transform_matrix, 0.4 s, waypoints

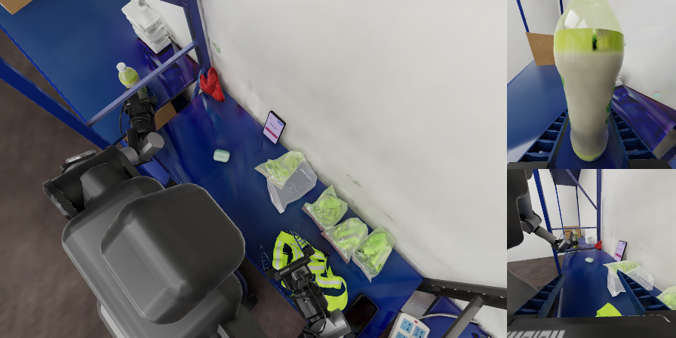R 229 -119 168, 21 98 -3, 98 -21 0, 100. L 207 677 64, 41 91 -8, 91 -41 2, 65. Camera 144 -105 1104, 18 21 -96, 76 -65 0
right matrix: 0.005 0.977 0.212 0.229 0.031 -0.212 0.977 -0.119 1.000 0.001 -0.031 0.168; gripper: 0.100
left matrix: 0.016 0.914 0.406 0.207 0.086 -0.406 0.910 0.677 0.996 0.021 -0.085 0.064; gripper: 0.065

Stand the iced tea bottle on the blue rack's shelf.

right matrix: 0.006 0.977 0.212 0.229 0.032 -0.212 0.977 -0.119 0.999 0.000 -0.032 0.168
left matrix: 0.036 0.914 0.405 0.207 0.085 -0.406 0.910 0.681 0.996 0.002 -0.092 0.062; gripper: 0.024
